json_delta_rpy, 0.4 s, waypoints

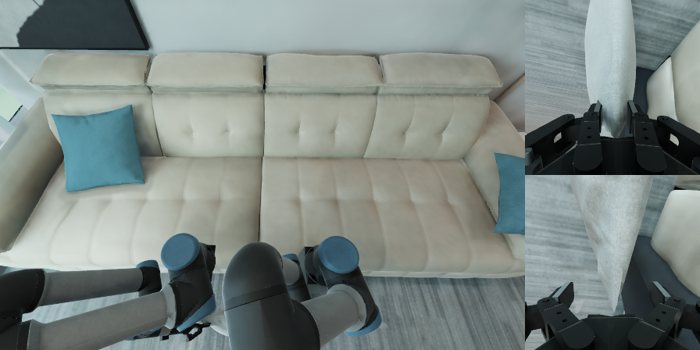R -158 -124 405, 15 -30 -94, 98 20 9, 85. L -193 219 385, 7 -75 -66, 98 19 -11, 25. Camera -158 -14 1501, 51 1 -86, 2 -100 0

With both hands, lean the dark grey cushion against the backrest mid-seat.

{"right": {"position": {"x": 8.5, "y": -13.8, "z": -42.1}, "rotation": {"roll": -0.5, "pitch": 0.0, "yaw": -0.1}, "grip": 0.53}, "left": {"position": {"x": -0.1, "y": 0.0, "z": 0.0}, "grip": 0.00}}
